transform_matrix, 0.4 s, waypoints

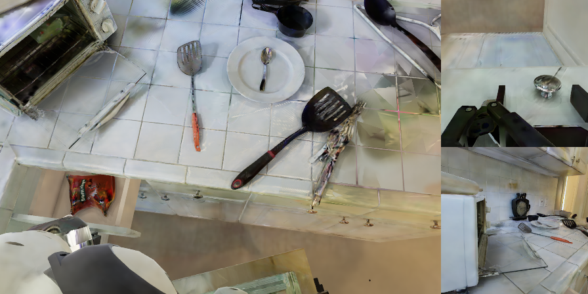R 301 289 -126, 24 -6 -97, 34 94 3, 74. Camera 150 -62 755, 33 -8 -94, -23 -97 0
matrix: -0.907 0.344 0.242 0.301 0.341 0.938 -0.057 0.289 -0.247 0.031 -0.968 -0.126; gripper: 0.074

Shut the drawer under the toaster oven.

matrix: -0.847 0.344 0.404 0.382 0.307 0.939 -0.157 0.265 -0.433 -0.009 -0.901 -0.140
